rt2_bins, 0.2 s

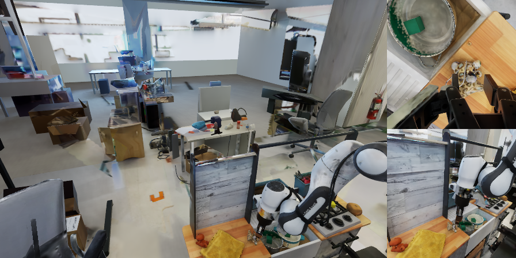R 570 155 74, 9 1 -100, -68 73 -5, 37. Camera 4 646 972, 89 -21 -41, -23 -97 0

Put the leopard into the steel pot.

0 128 134 128 127 129 134 150
